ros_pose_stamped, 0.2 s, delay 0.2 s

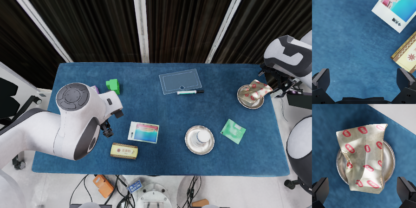R 582 -521 152, 2 1 -100, -84 -54 -2, 85. L 379 187 182, 12 7 -99, -86 -50 -14, 85. Camera 185 -20 861, 37 0 -93, 2 -100 0
right_pose: {position: {x: 0.5824, y: -0.5208, z: 0.1519}, orientation: {x: -0.877, y: 0.480, z: -0.005, w: 0.010}}
right_gripper: {position: 0.0846}
left_pose: {position: {x: 0.3790, y: 0.1865, z: 0.1820}, orientation: {x: -0.864, y: 0.498, z: -0.034, w: 0.060}}
left_gripper: {position: 0.0850}

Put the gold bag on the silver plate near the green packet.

right_pose: {position: {x: 0.5787, y: -0.5195, z: 0.1544}, orientation: {x: -0.874, y: 0.486, z: -0.004, w: 0.007}}
right_gripper: {position: 0.0849}
left_pose: {position: {x: 0.3791, y: 0.1864, z: 0.1817}, orientation: {x: -0.864, y: 0.498, z: -0.034, w: 0.060}}
